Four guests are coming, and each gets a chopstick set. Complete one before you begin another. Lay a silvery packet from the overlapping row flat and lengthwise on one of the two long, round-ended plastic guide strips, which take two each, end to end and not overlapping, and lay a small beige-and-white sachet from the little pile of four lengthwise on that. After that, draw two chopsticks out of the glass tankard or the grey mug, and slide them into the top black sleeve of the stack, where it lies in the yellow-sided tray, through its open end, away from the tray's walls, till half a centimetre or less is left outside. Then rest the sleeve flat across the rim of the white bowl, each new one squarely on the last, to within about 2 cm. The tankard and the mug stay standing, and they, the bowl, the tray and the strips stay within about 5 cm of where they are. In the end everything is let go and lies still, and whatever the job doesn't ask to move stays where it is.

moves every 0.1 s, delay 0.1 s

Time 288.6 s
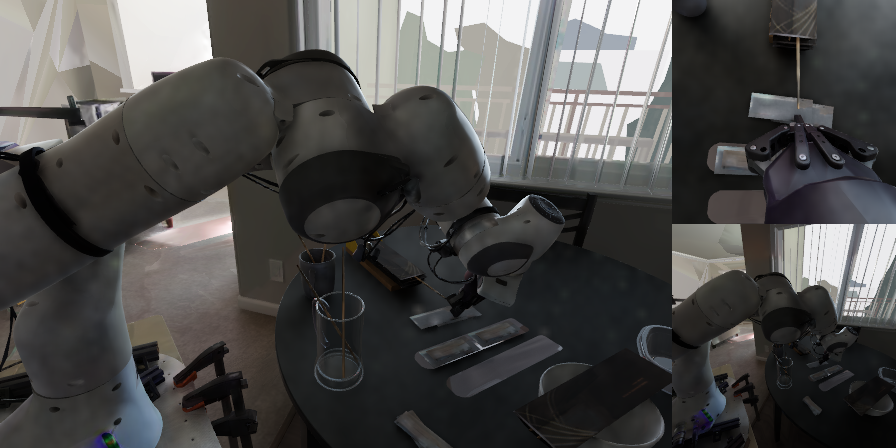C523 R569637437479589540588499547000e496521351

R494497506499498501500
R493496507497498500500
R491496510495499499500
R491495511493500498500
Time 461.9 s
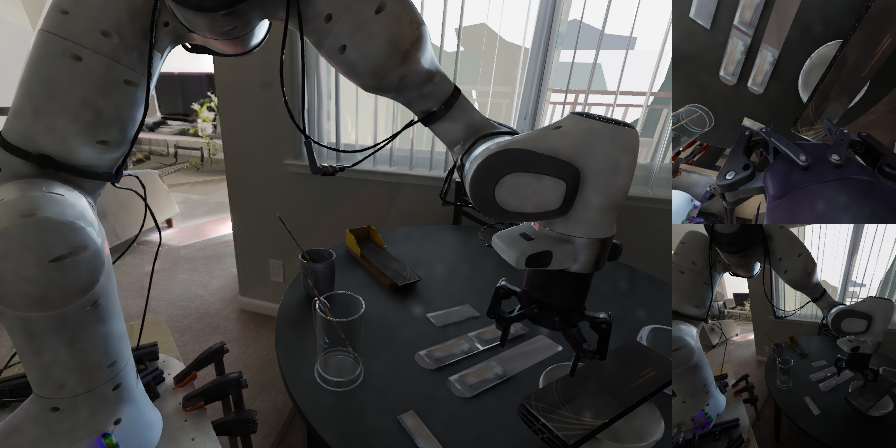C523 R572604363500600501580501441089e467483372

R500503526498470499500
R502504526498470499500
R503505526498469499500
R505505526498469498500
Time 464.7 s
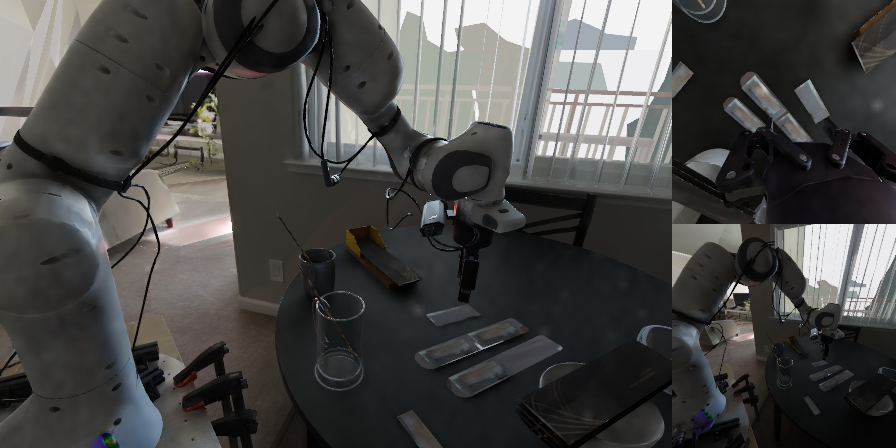C523 R567617427499600501524500597089e472494383

R514531525499470499500
R513532525499470499500
R512533524499470499500
R512534523499471499500
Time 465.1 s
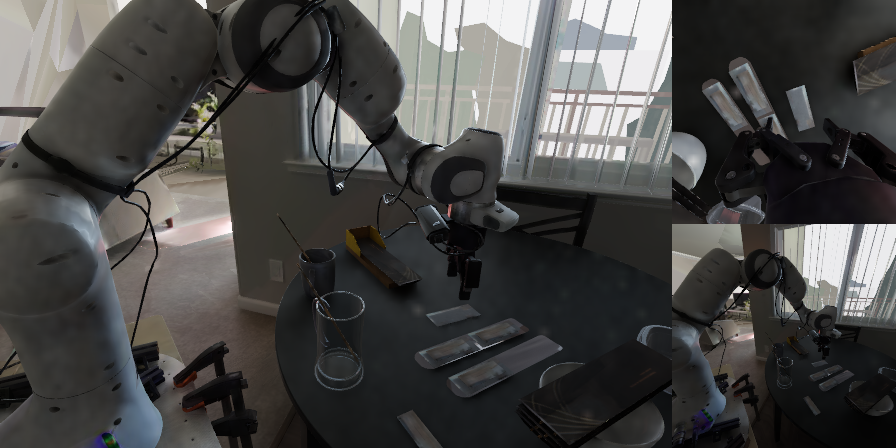C523 R567621435499600501497499600089e475499385

R511529516499478499500
R511530511499480499500
R511530507499481499500
R511529506499482499500
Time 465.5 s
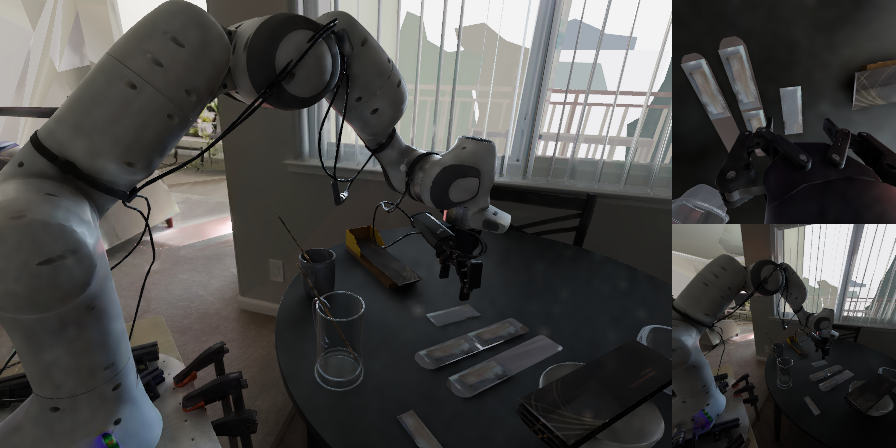C523 R567626441499600500476500597089e477503387

R510528505499485499500
R510527503500489499500
R509526502500493499500
R509525500500495499500
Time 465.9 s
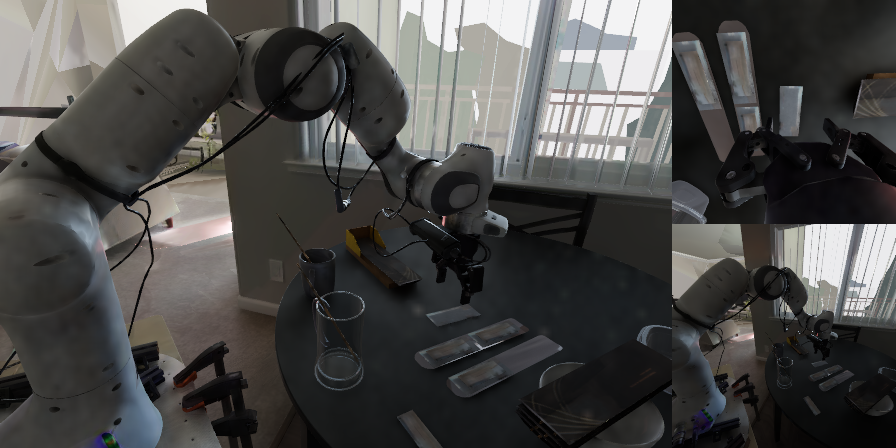C523 R568629442499600500465500594089e479506387

R509525500500496499500
R509525500500496499500
R509523500500497498500
R509520500500497498500
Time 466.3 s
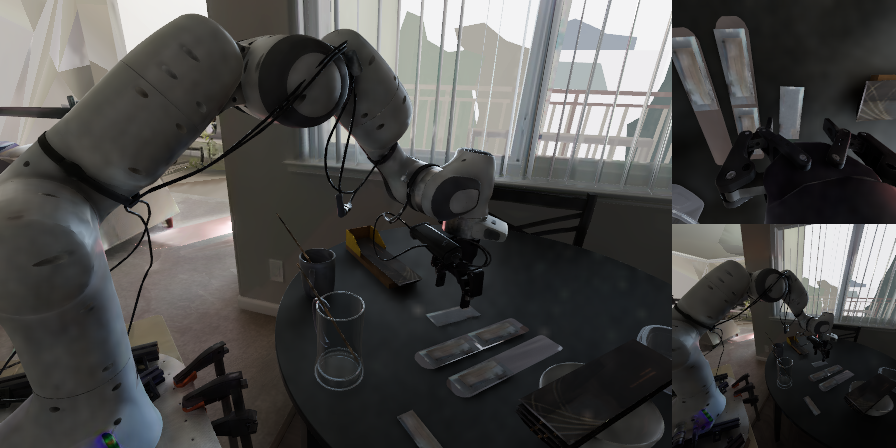C523 R568632442498600500464500593089e480508387

R509518500500497498500
R509517500500497498500
R508516500500497498500
R508516500499497499500
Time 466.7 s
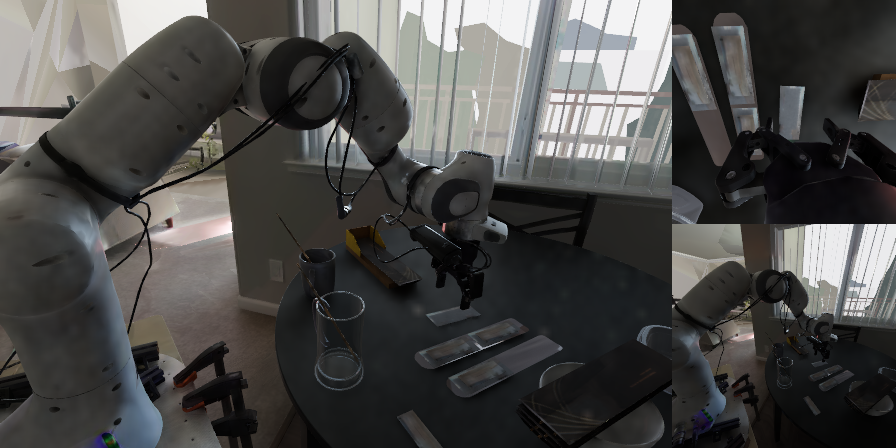C523 R568633442499600500464500593089e480509388

R507515499499497499500
R506511500
R504506501
hold
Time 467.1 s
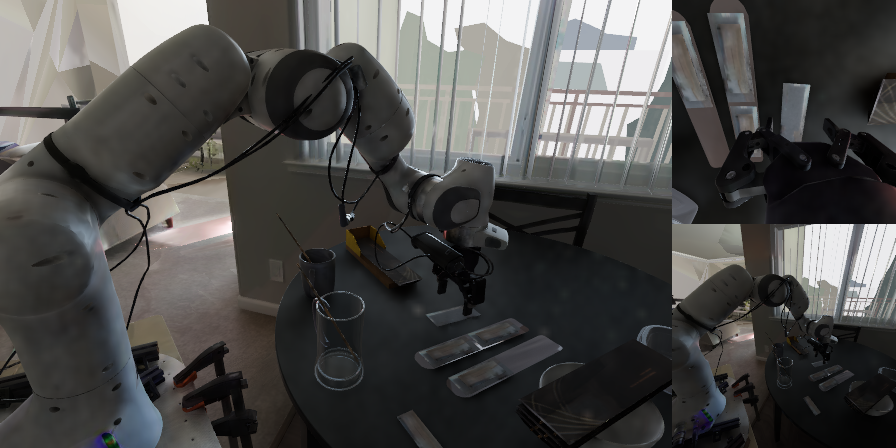C523 R570637442500600499461501592089e481512388

R500497501
R499496500
R498497499
R497498498
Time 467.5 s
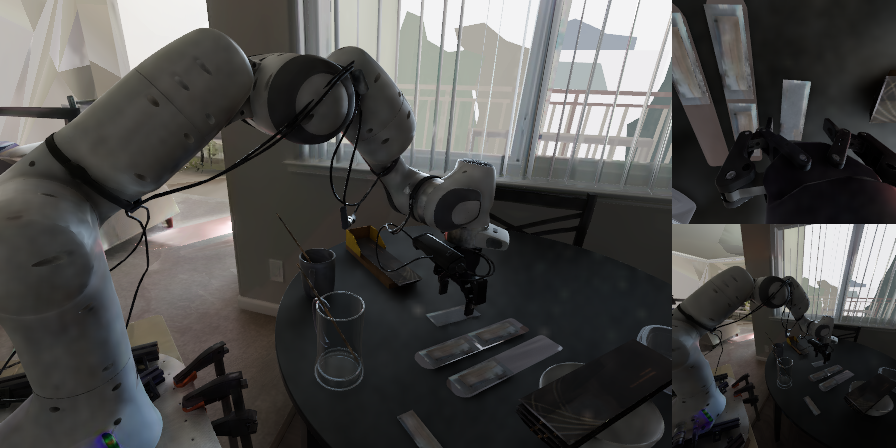C523 R571637443501600500461501592089e482513388

R496498498
R496498498
R496498498
R496498498
R496498498
R496498498
R497498498
R497498498
R498499499
R498499499
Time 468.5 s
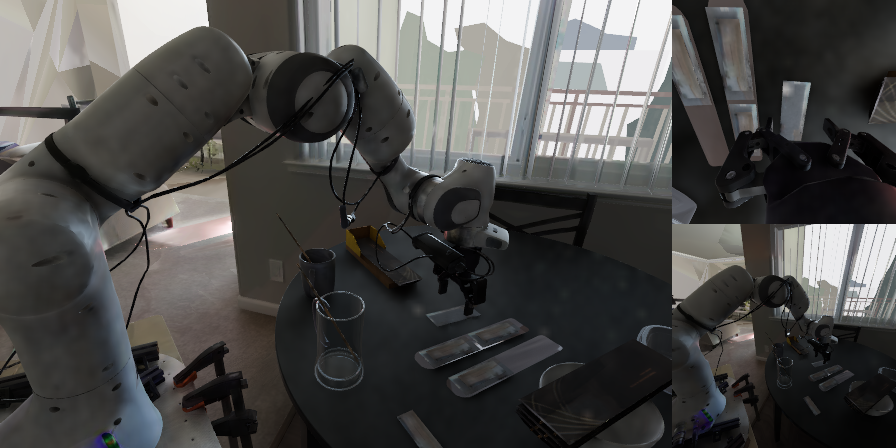C523 R570637442500600499461501592089e482513388

hold
hold
hold
hold
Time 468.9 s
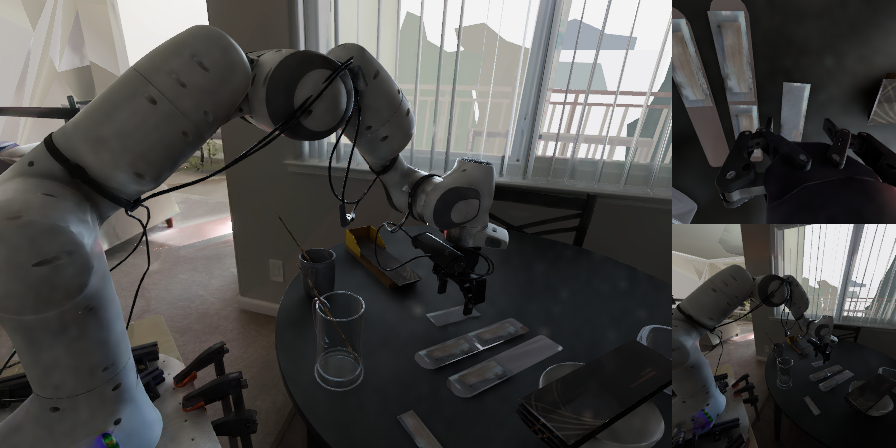C523 R570637442500600499461501592089e481512388

hold
R501504498500502500473
R500507497500503500473
R500509495500504500476
R501509496501504500486
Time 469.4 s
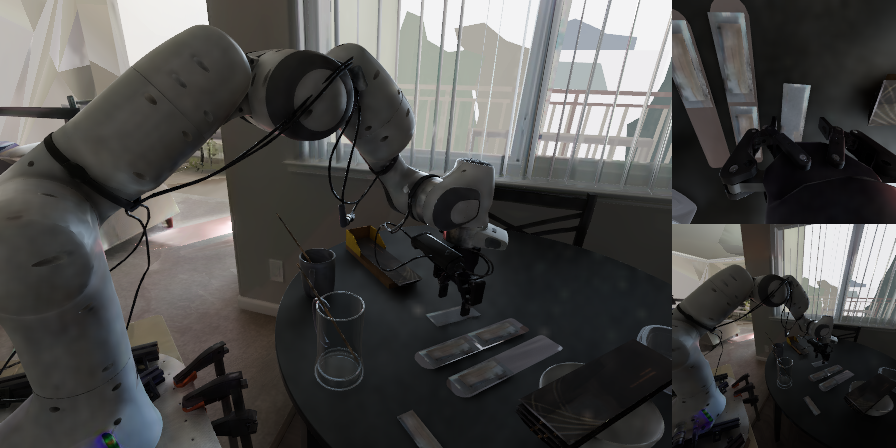C523 R569637442500600499461501592072e481512388

R503510497501504499495
R505511499501503499500
R505513501501503498500
R506512502501503498500
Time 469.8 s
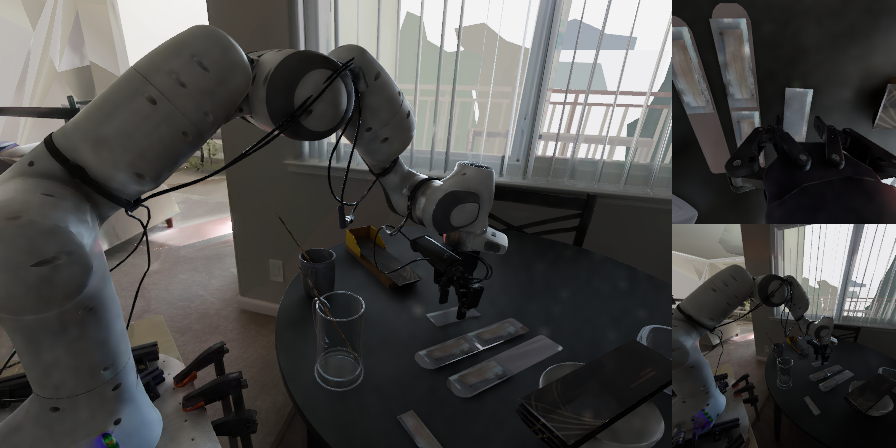C523 R568639440498600498462501592062e482512388

R507511503501503498500
R508510503502503498500
R508508504502503498500
R508508504502503497500
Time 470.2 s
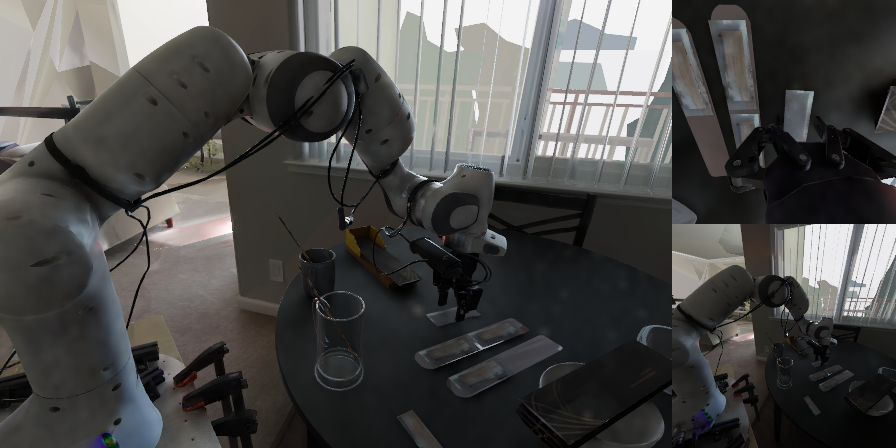C523 R568640440498600498462501593062e482513388

R508508504502503497500
R507507503501502498500
R505506502
R504503502
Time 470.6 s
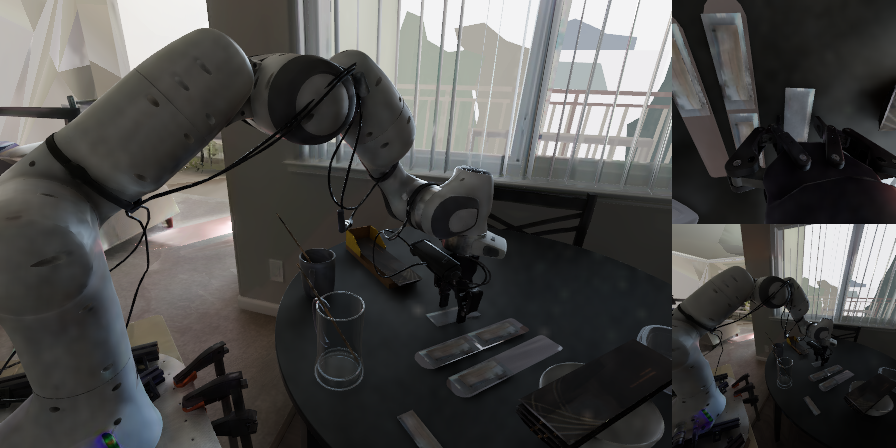C523 R569641440500600499464501593062e482513388

R504500503
R503499503
R501498503
R500499501
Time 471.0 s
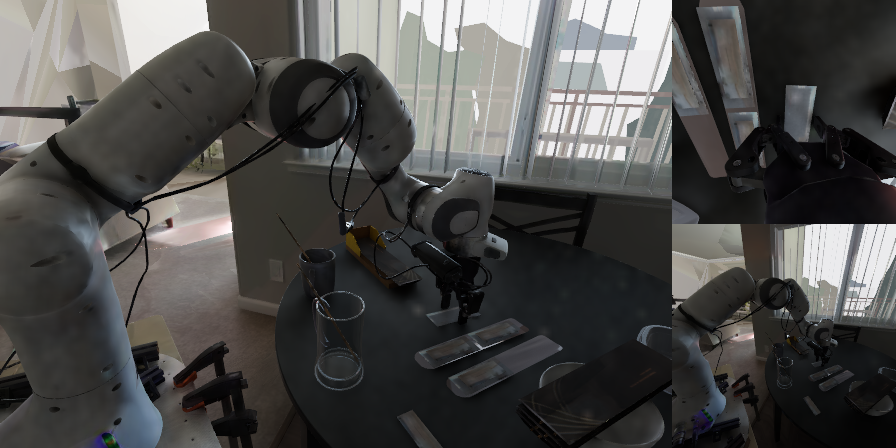C523 R570642441500600499464501593062e482514388

hold
hold
R498500500
hold
hold
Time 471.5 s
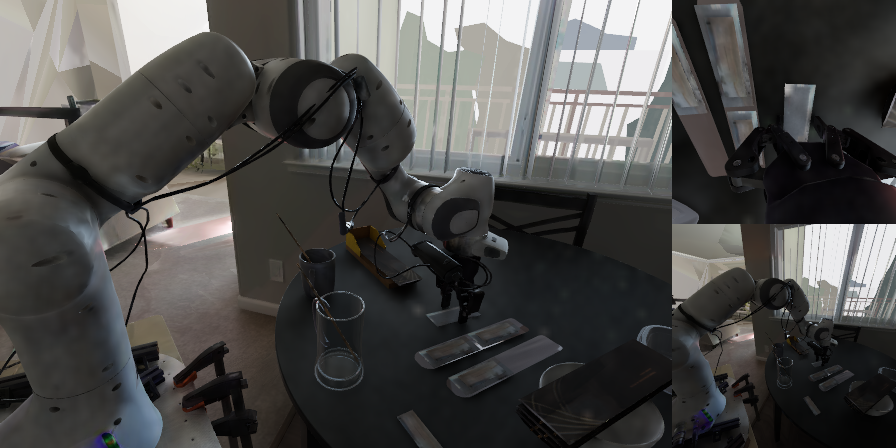C523 R570642441501600500464501593062e482515388

hold
hold
hold
hold
R499500499500500500460
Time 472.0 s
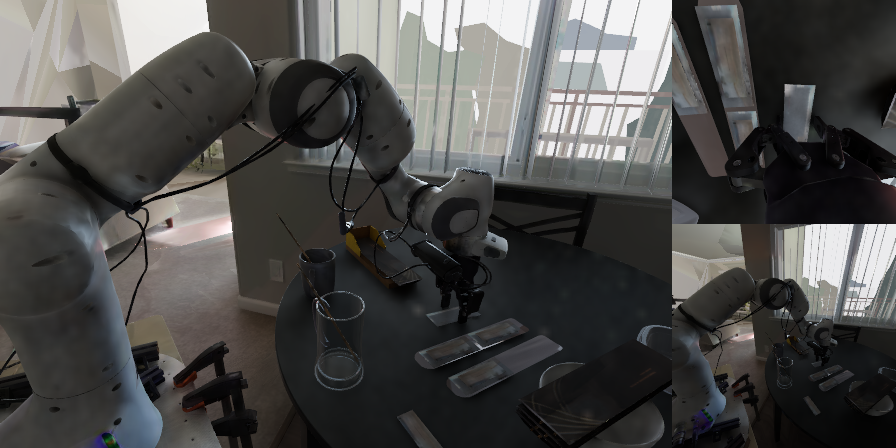C523 R570642441500600499464501593062e482515389

R499500500500500500460
R499500500500500500460
R499500500500500500460
R499501499500500500460
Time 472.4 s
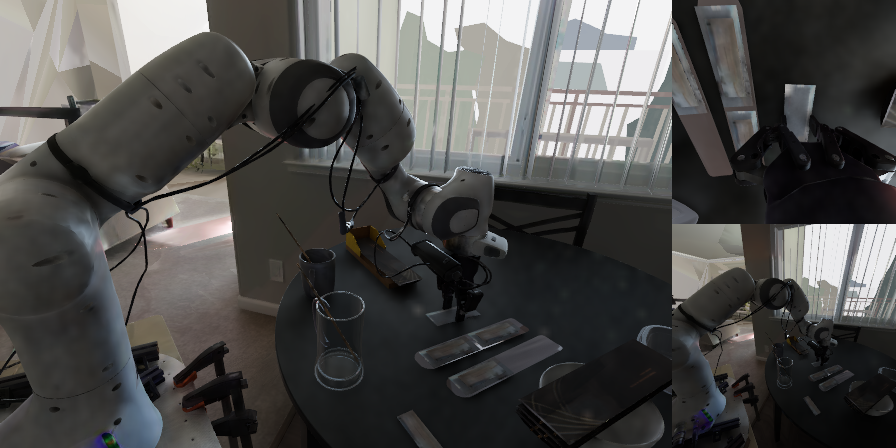C523 R570641441500600499464501593046e482515389

R499500499500500500460
R499493499500500500460
R499485499
R507473490500499500490
R515463481500498500490
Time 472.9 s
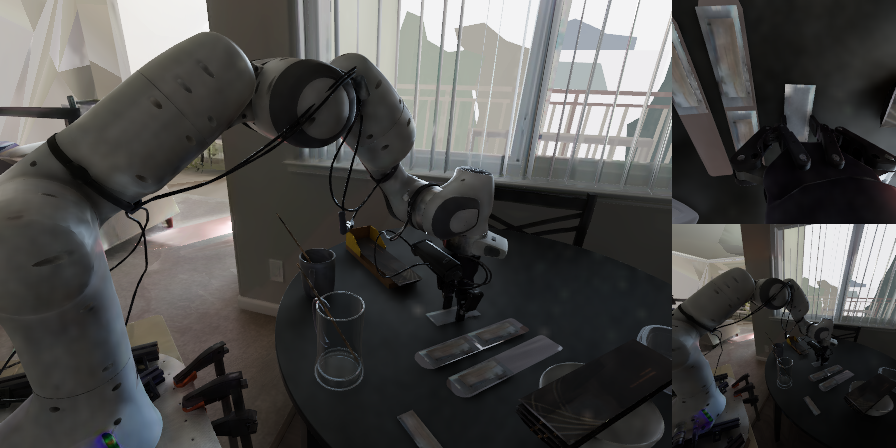C523 R570641441500600499464501593046e482514388

R523464471500497501490
R528470464501496501490
R529479462501495501490
R530487462501495501490
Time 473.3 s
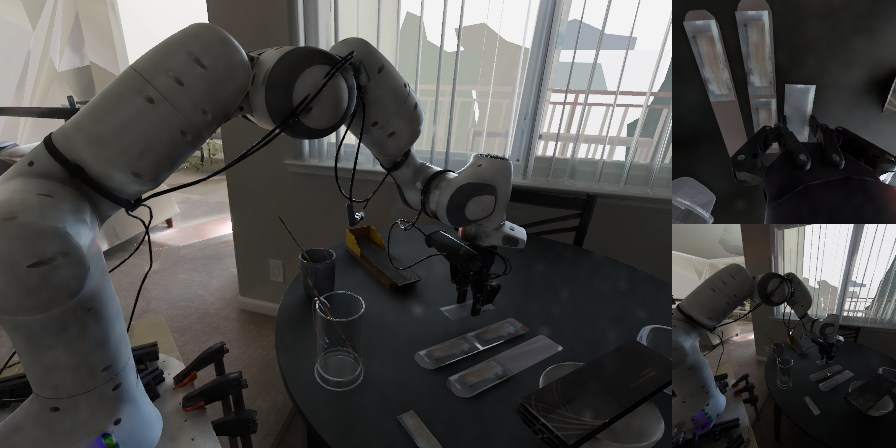C523 R577632434501600498463502593046e483511385

R531492464501495501490
R532495467502495500490
R534499468502495500490
R535503467502495500490
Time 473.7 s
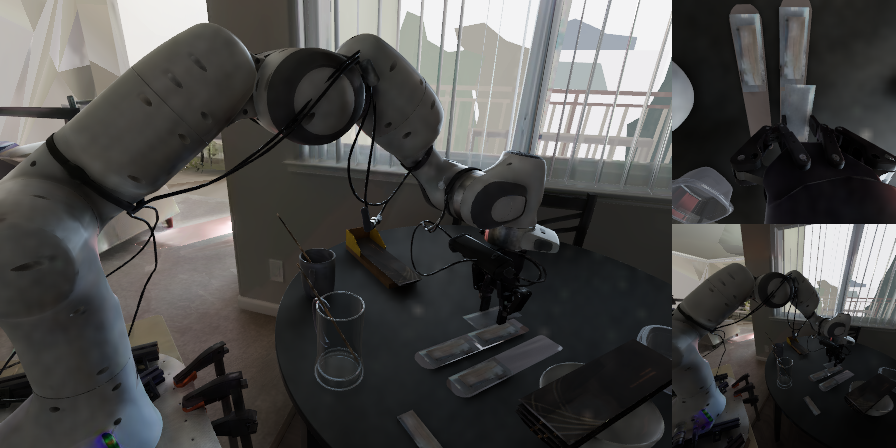C523 R586629422500600498460502592046e486512380

R535504469502495500490
R527504479502496500490
R523510485502497500490
R519514490502497500490
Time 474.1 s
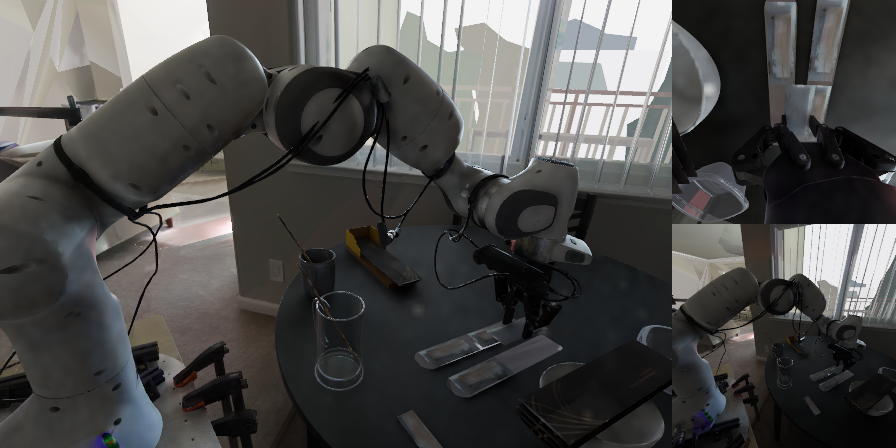C523 R594630412500600498457502590046e490517376

R517516493502497500490
R516516493502497500490
R515513493502497500490
R512511495
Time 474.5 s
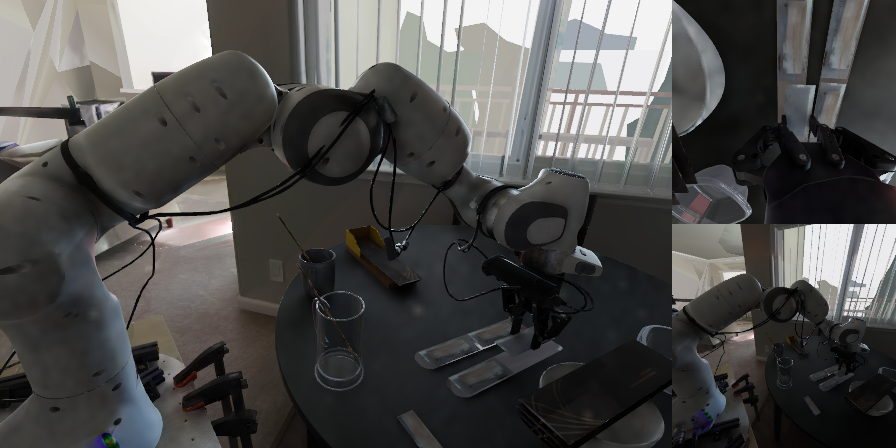C523 R597634409500600498456502590045e492522375

R510510498
R508509500
R506509501
R505509501
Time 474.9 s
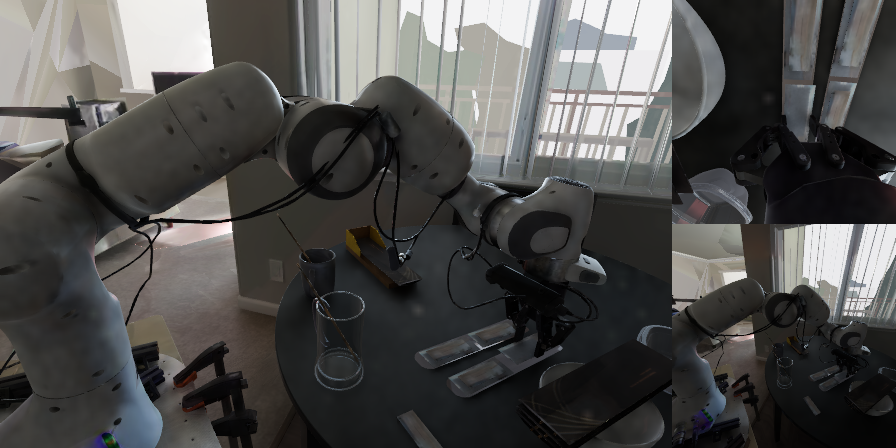C523 R599637408500600498455502589045e493526374

R505507501
R506504501
R506502502
R506500501
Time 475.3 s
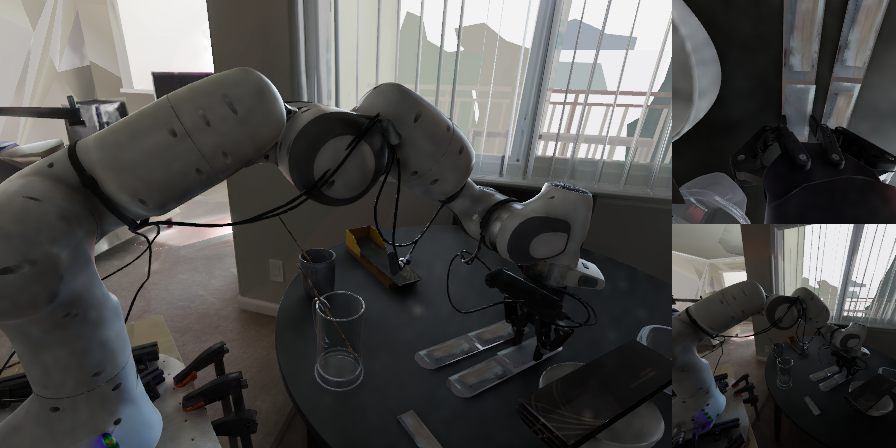C523 R598640408499600498455502589045e493528375

R505499501
R505499501
R504500501
R503501500
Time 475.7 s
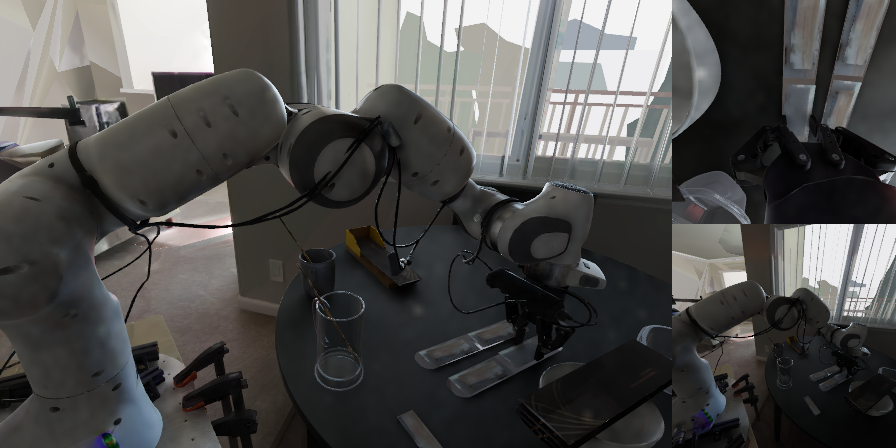C523 R599639408500600499454501589045e493528374

hold
hold
hold
hold
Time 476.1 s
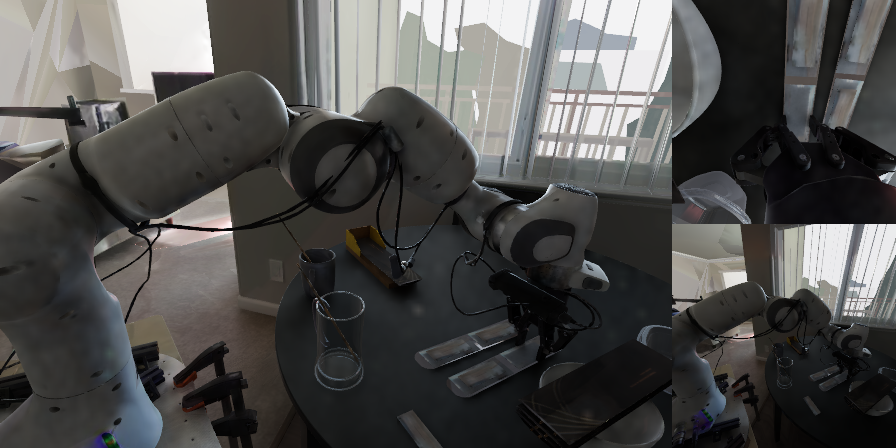C523 R600640408500600500454500589045e494529373

hold
hold
hold
R500499500499500500515
R500499500499500500515
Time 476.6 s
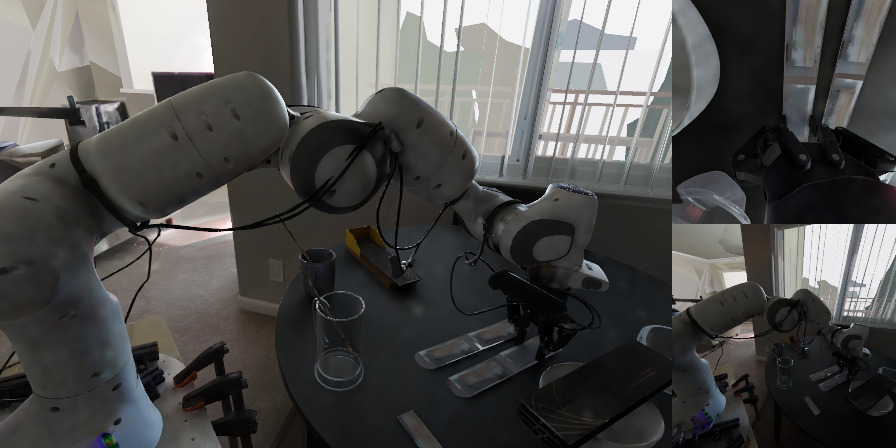C523 R600640408500600500454500589045e494529373

R500492500499500500515
R499486500499500500509
R489478493499493500500
R478472486499485501500
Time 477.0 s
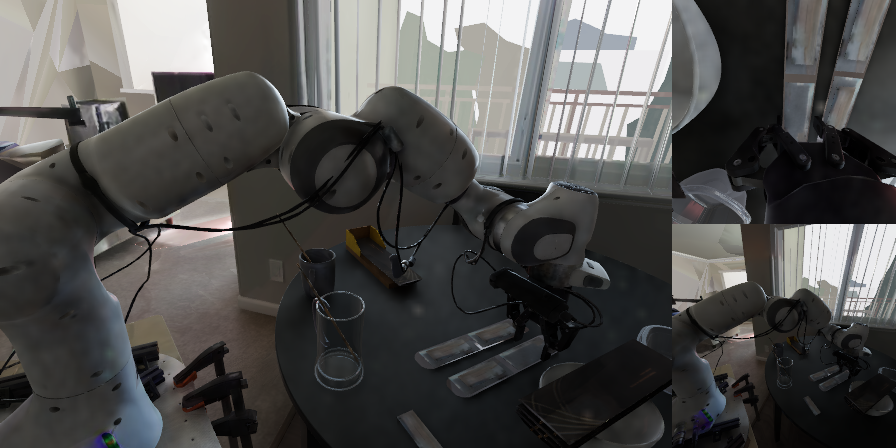C523 R601639409501600500454500589060e494528373

R465472478499478501500
R456475471499475501500
R460481474499481500500
R455485473499480500500
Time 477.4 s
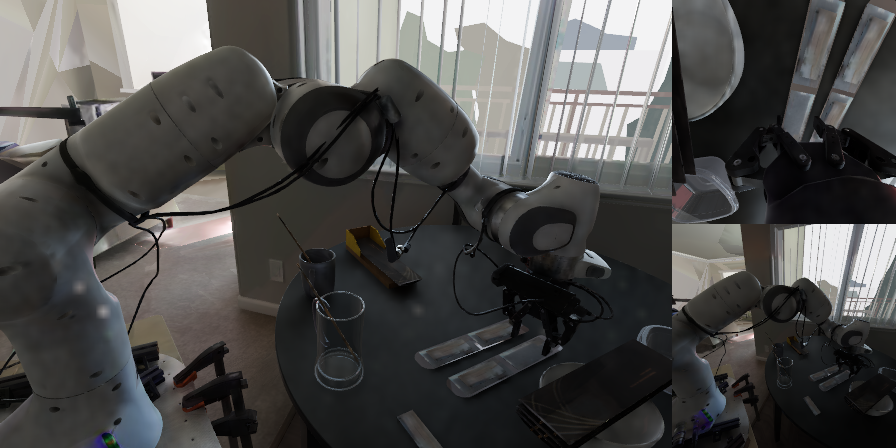C523 R596633404500600500438500578060e492519371

R451487472499478499500
R458490478499482499500
R455490475499481499500
R452489473500478499500
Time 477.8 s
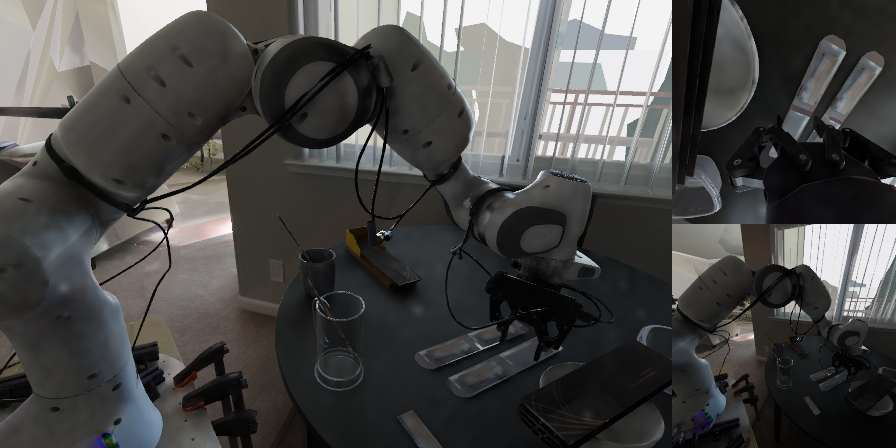C523 R588631398499600500424499565060e488508367

R459490478500482499500
R456489475500480499500
R454488473499478498500
R461489478499482498500
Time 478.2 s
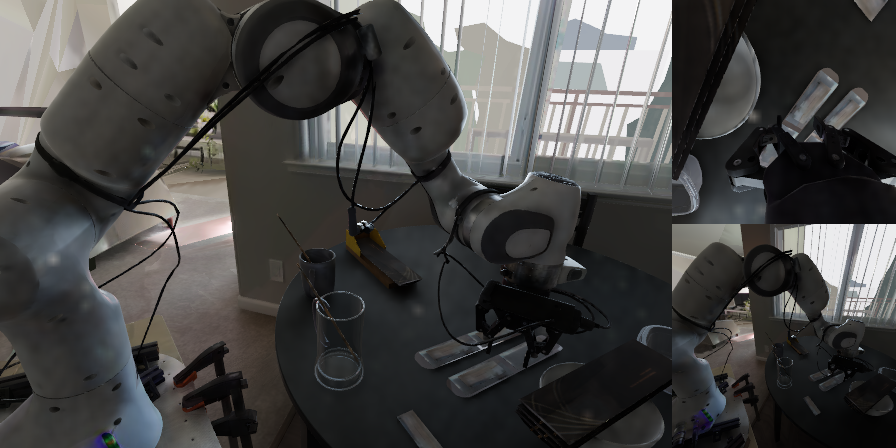C523 R579630392498600500413499550060e485500362

R457490476499481498500
R455490474500478498500
R461491478500482498500
R458491475500480498500
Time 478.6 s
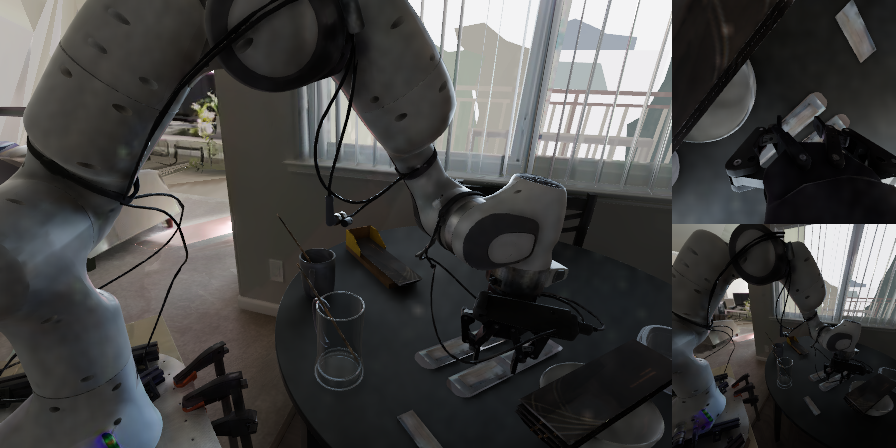C523 R570629386498600500405499532060e481493358

R456490473500478498500
R462491479500482498500
R459491477500481498500
R456491475499478497500
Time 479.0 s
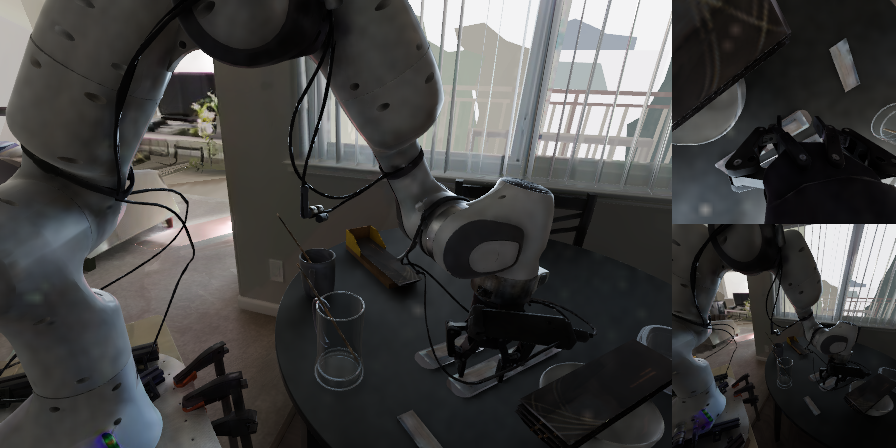C523 R561629379498600500401498514060e476488354

R462492479499482497500
R458492477499480497500
R456492475500478498500
R463492480500482498500
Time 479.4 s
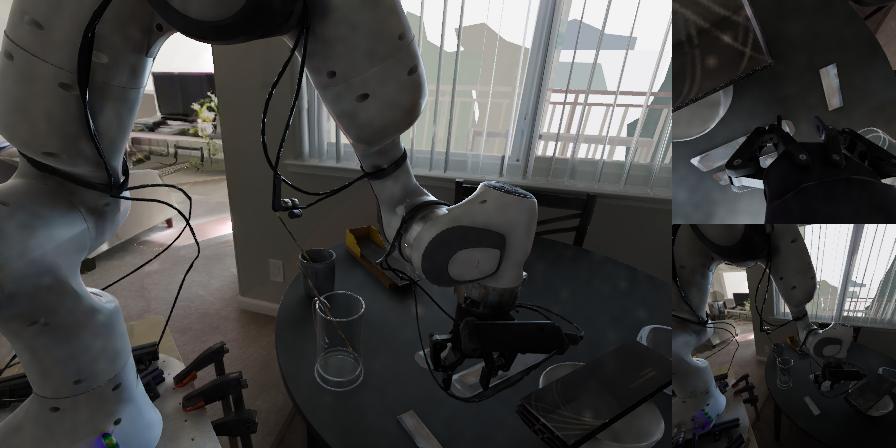C523 R553629373498600500400498495060e472484351

R461494477500481497500
R461495477499481497500
R463496480499482497500
R466499482499484498500
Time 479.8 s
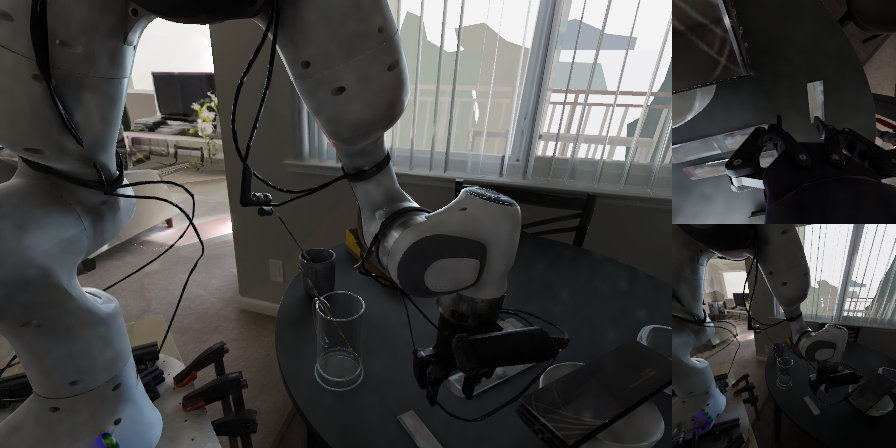C523 R545629367498600500403498476060e468480347

R471501485500485497500
R475502488500487497500
R478502489500488497500
R480501491500490498500
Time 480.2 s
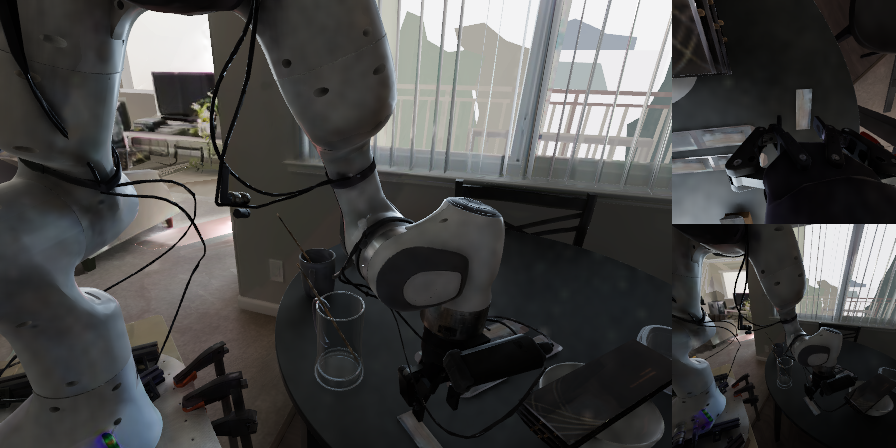C523 R539631363498600500407498463060e466479345

R484498494500493498500
R488499496500496497500
R491501498500497497500
R491503498500498497500
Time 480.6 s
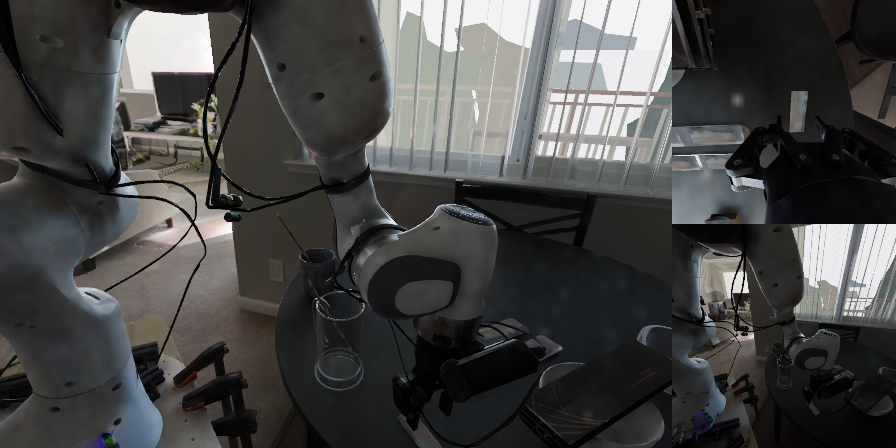C523 R536633362498600500409498458060e466479344

R492505498
R493505497
R494504497
R494503497
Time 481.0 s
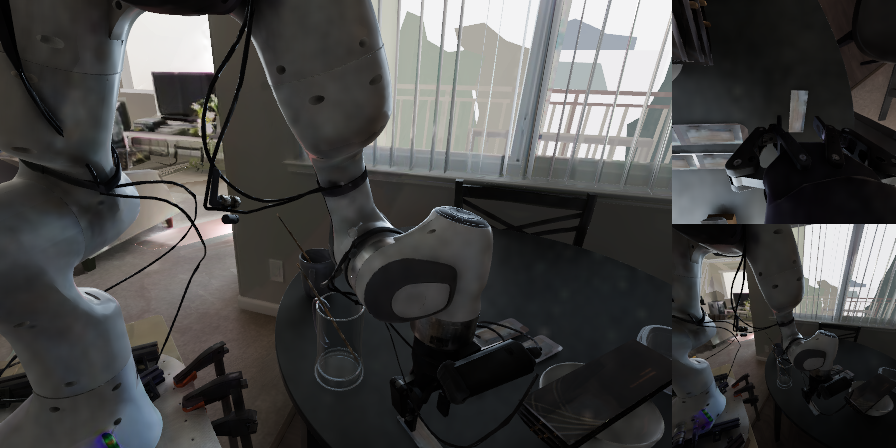C523 R536634362499600500410499457060e467479344

R494501497
R494500497
R494500498
R495499498
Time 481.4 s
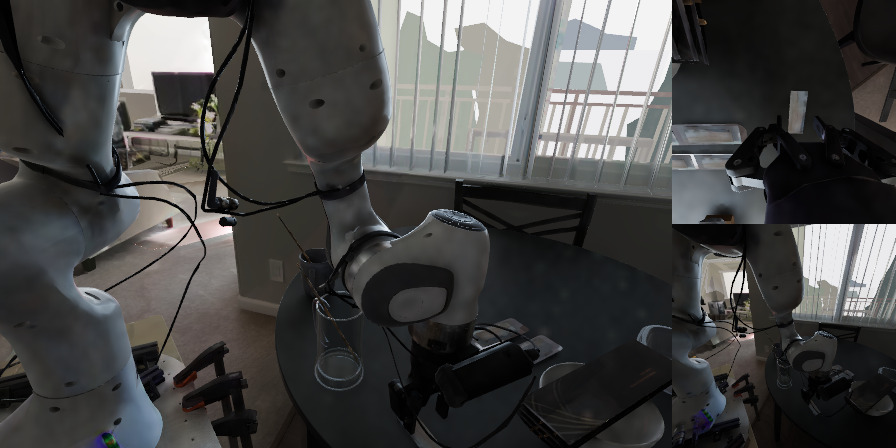C523 R535635362500600500410500456060e467479344

R497498499
R499497499
R500496499
R500496499
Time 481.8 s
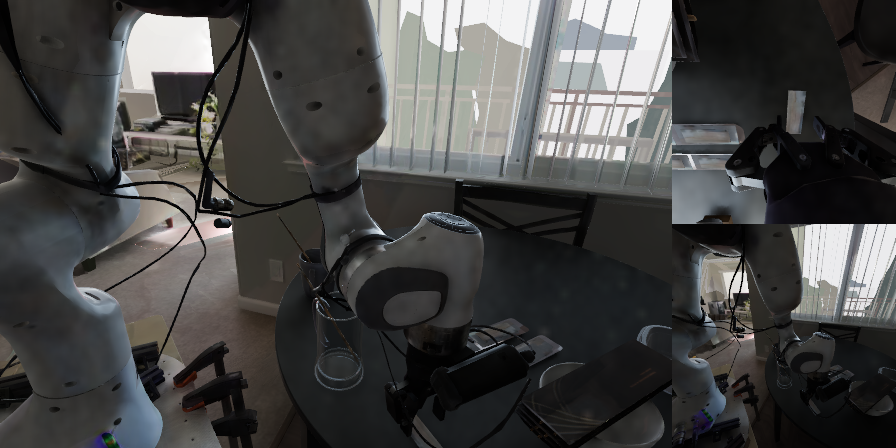C523 R534635361500600501410501456060e467479344

R500497499
hold
hold
hold
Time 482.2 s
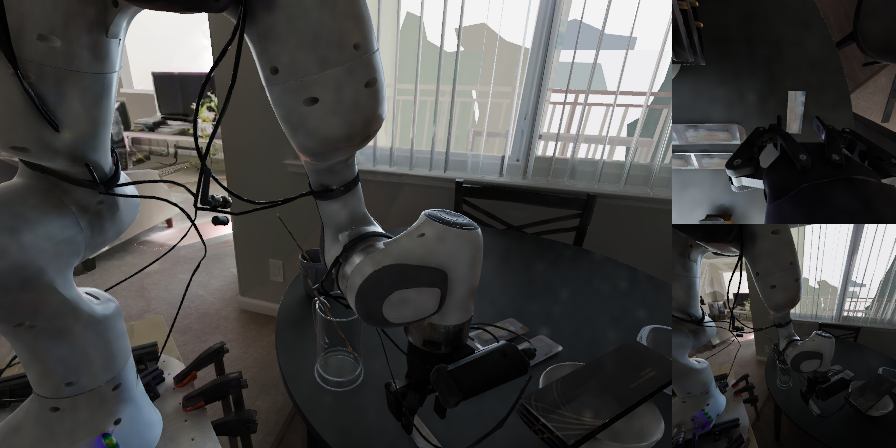C523 R534634361501600500410501457060e466479344

hold
R500506500499500501492
R500510500499500501492
R500514500500500501494
R500516501
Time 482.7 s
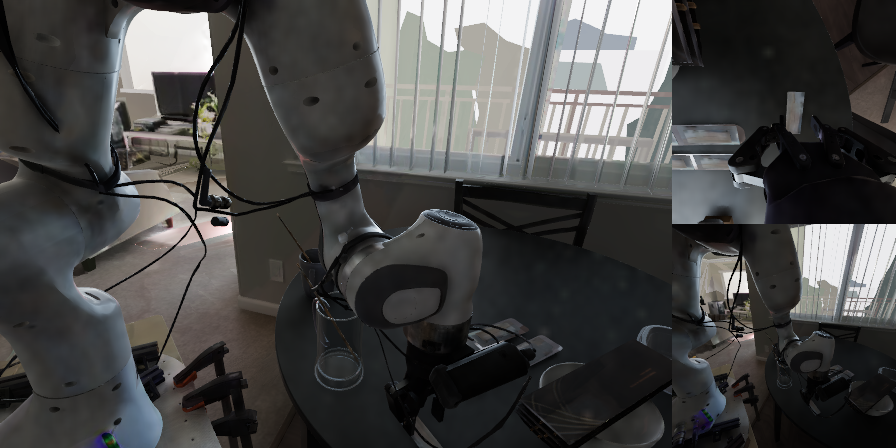C523 R534635360501600500410501457052e466479344

R502517503
R504517504
R505517505
R506517505
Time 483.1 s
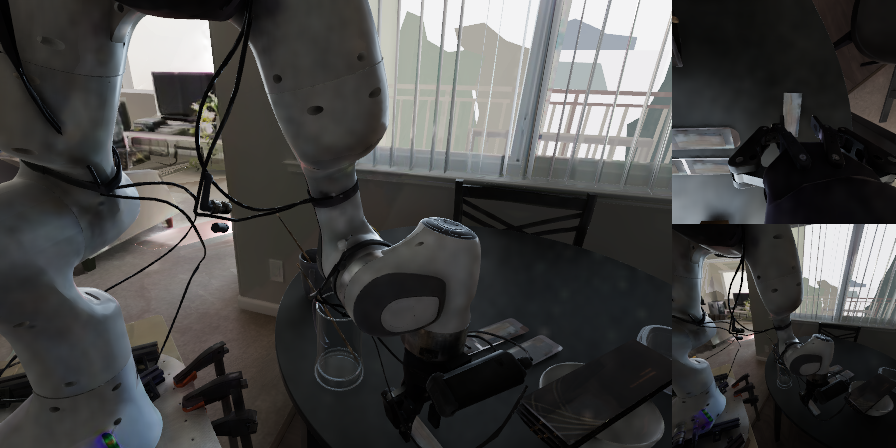C523 R533637360500600500410500457052e468480343

R507515505
R508512505
R509510504
R509508504
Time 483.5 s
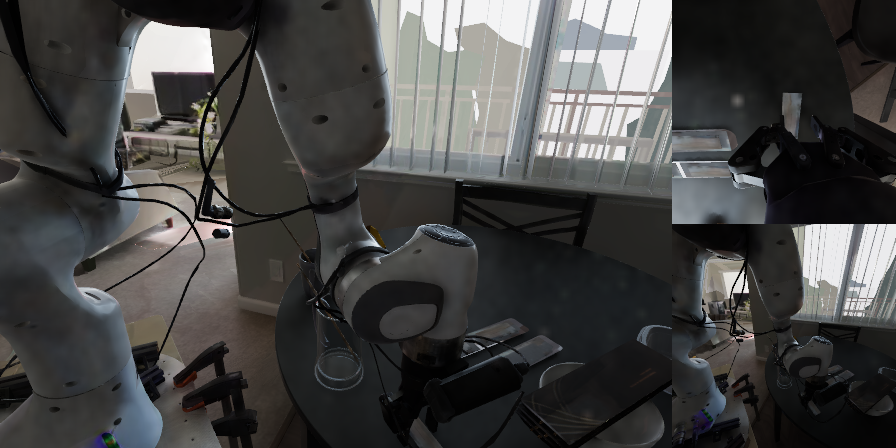C523 R532639360499600500410499457052e469481344

R509507504
R507507504
R505506503
R503504502
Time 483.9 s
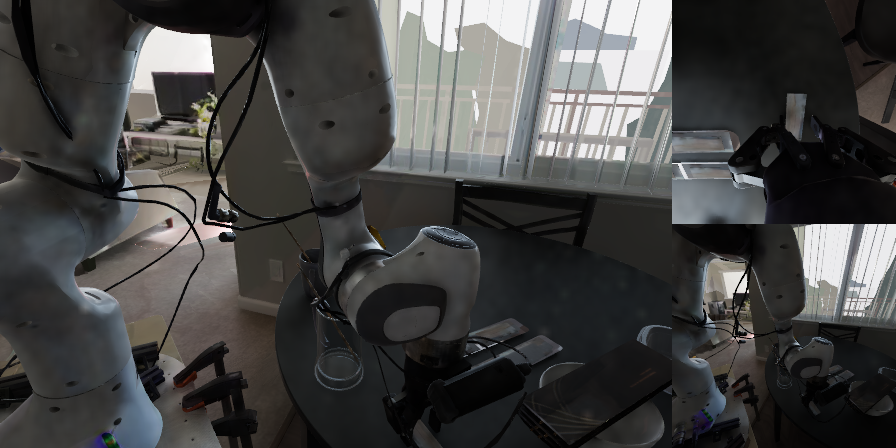C523 R534640361500600500410500457052e471482344

hold
hold
hold
R499498499
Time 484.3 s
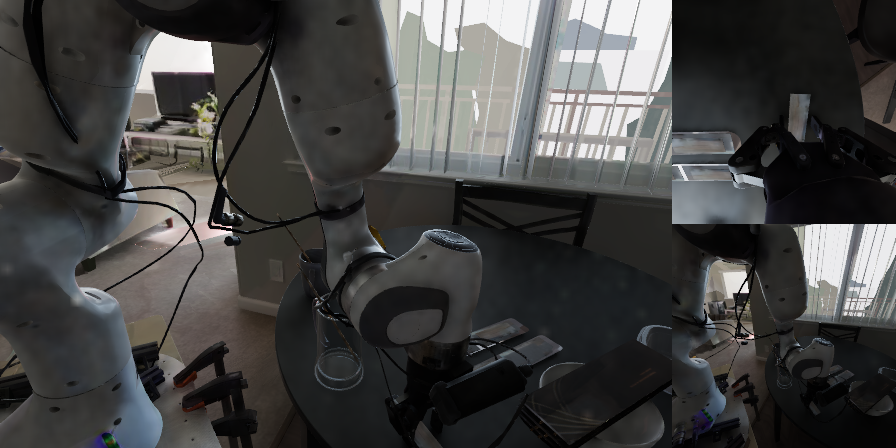C523 R535642361500600500410500457053e472483344

R498498499
R498498499
R498498499
R498498499
R498498499
R498498499
R498499499
R498499499
R498499499
R498499499
R498499499
R498499499
R499499500
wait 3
